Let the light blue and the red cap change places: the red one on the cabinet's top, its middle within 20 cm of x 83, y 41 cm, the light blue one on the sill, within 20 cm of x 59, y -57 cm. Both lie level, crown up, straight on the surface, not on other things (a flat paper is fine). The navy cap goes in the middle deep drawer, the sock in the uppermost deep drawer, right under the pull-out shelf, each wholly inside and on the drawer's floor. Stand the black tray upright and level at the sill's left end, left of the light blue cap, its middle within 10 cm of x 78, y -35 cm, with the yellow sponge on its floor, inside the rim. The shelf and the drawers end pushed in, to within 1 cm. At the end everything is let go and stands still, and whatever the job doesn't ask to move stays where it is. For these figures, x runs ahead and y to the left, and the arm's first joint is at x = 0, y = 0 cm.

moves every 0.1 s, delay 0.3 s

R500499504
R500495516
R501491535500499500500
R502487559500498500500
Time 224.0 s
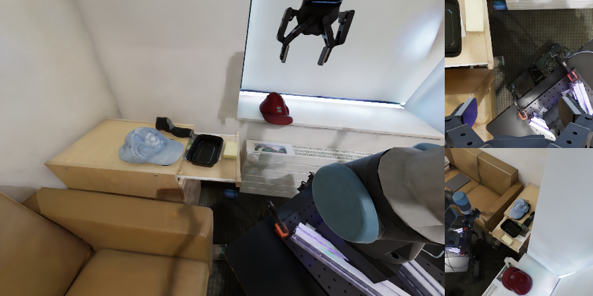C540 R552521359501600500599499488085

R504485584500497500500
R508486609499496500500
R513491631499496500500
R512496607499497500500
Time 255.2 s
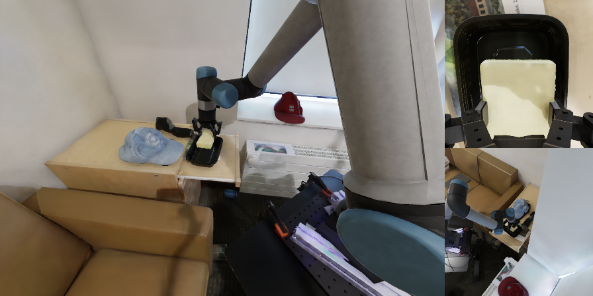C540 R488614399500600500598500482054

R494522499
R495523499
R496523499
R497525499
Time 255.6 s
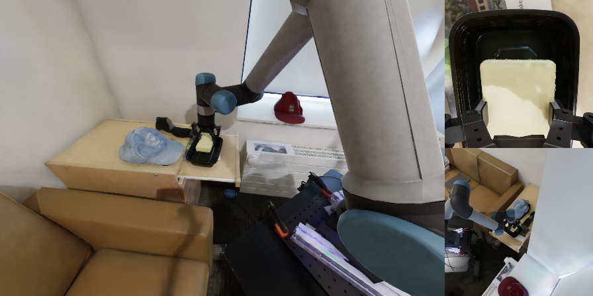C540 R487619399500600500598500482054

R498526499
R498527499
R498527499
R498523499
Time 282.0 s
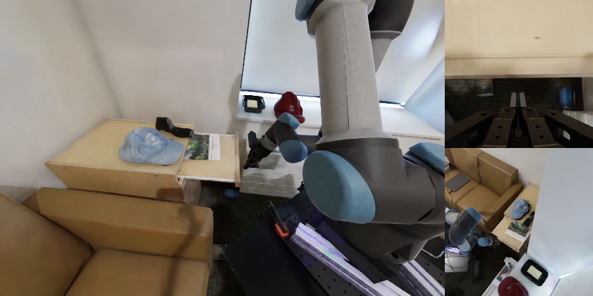C540 R535638379458591502506500600001

R478501502
R477501502
R476500502
R475500502
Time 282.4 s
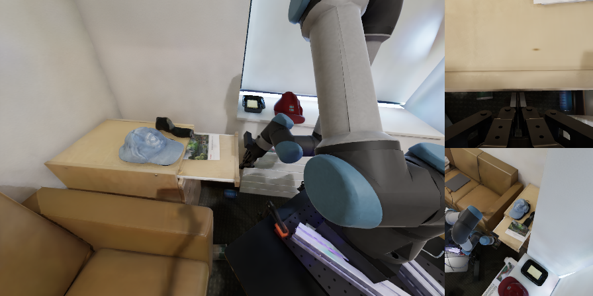C540 R530640379458591502506500600001

R475500501
R475500501
R480500501
R480500501
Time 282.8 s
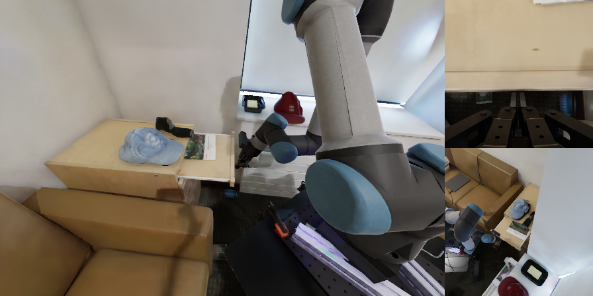C540 R524640380458591502506500600001

R479500501
R478500501
R476500501
R475500501
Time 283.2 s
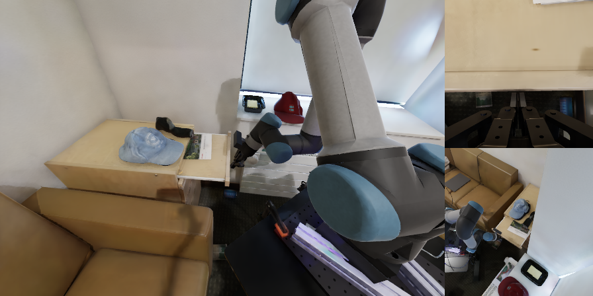C540 R519640380458591502506500600001

R475500502
R475500502
R475500502
R480500501
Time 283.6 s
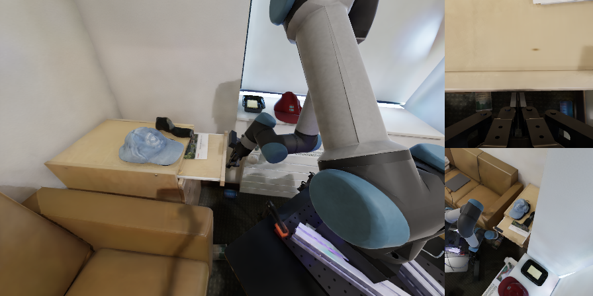C540 R514640380458591502506500600001

R480500501
R479500501
R478500501
R476500501
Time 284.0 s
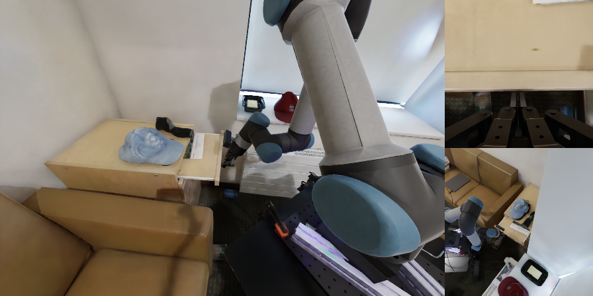C540 R508640381458591502506500600001

R475500502
R475500502
R474500502
R475500502
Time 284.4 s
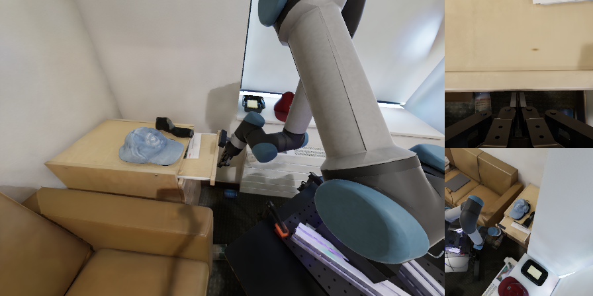C540 R503640381458591502506500600001

R480500501
R480500501
R479499501
R478499501
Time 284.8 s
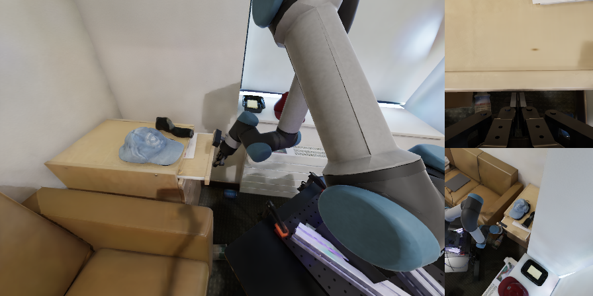C540 R497640381458591502506500600001

R476499501
R475500502
R475500502
R474500502
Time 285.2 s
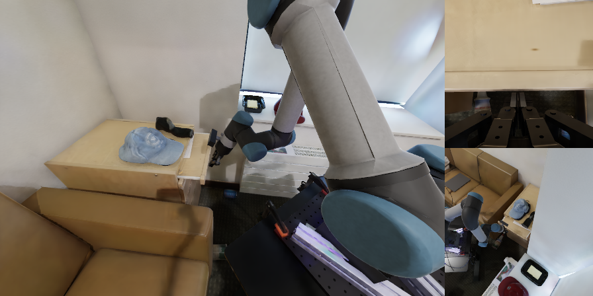C540 R492640381458591502506500600001

R475500501
R480500501
R480500501
R479500501
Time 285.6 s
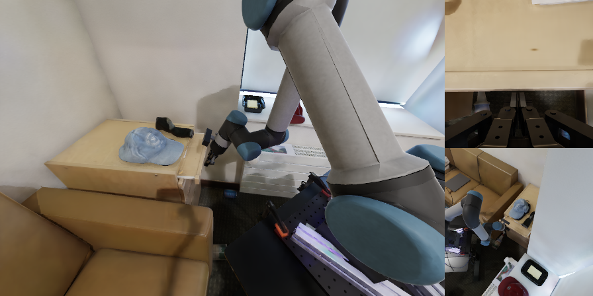C540 R486640382458591502506500600001

R478500501
R476500501
R475500501
R475500501
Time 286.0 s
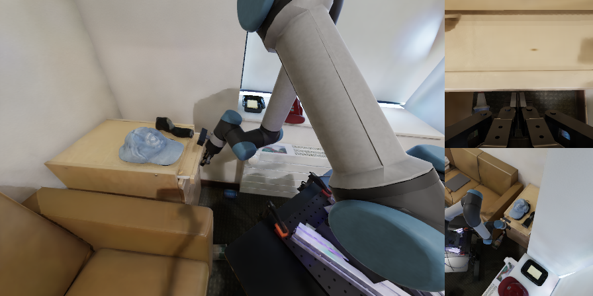C540 R481640382458591502506500600001

R475500501
R475500501
R480500501
R484500501
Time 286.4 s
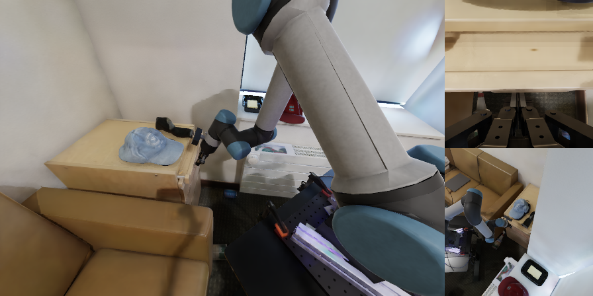C540 R476640382458591502506500600001

R488500501
R491500500
R492500500
R493500500
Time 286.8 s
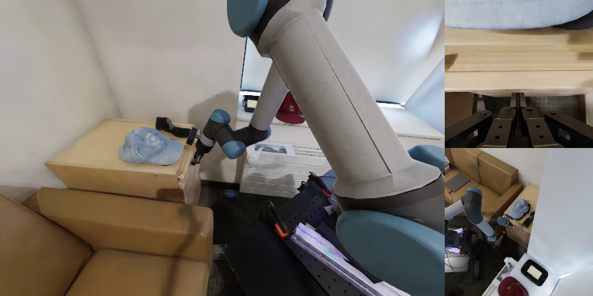C540 R471640383458591502506500600001

R493501500
R493501500
R493501500
R495501500
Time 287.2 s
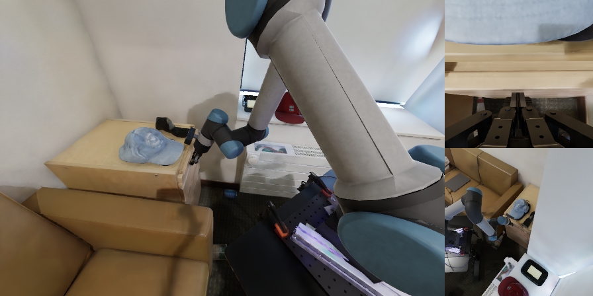C540 R469640383458591502506500600001

R500500500
hold
hold
hold
